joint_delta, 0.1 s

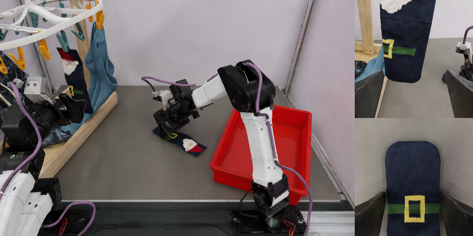R joints 34 116 71 -3 -9 -13, 396 -15 18, 44 51 -74, 76 -65 0, 68. L joints 5 6 16 3 19 -12, 229 263 267, 95 -24 20, -27 -95 13, 79. Camera -462 -50 712, 81 0 -59, 0 -100 0

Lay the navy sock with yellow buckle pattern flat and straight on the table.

R503496508487505507489 L500500500500500500499
